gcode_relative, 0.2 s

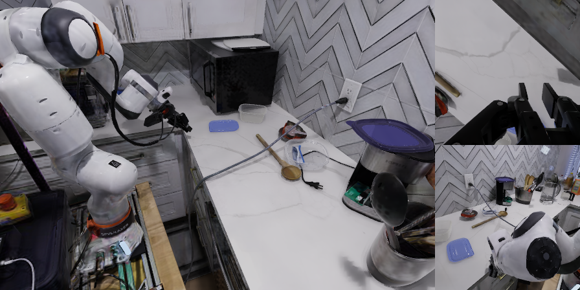R 370 290 62, 60 -25 -76, -32 80 -51, 24. Camera 112 -558 582, 36 74 -57, 90 -44 -1

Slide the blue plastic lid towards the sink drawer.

G91 G1 X22.6 Y9.4 Z5.2 A1.7 B2.6 C3.8 S42.0
